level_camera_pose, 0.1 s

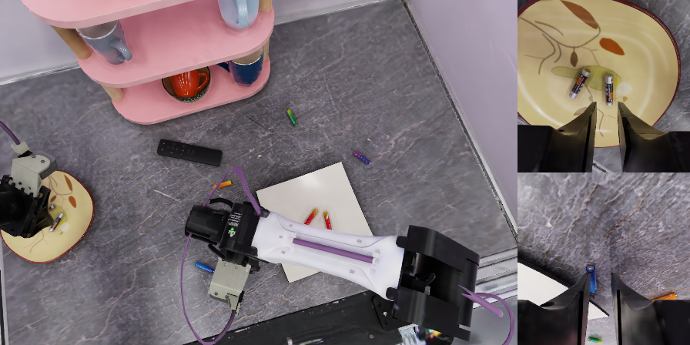R -17 720 77, -5 100 -4, -96 -3 29, 20. L -442 688 102, 15 94 30, 90 0 -45, 20. Camera 746, 1 96 28, 100 -1 0
R496680269495600496404497529020 L389672276515594530590500455020

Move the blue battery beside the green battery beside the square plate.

R498683269498600496404499529020 L390672276516594531590500455021
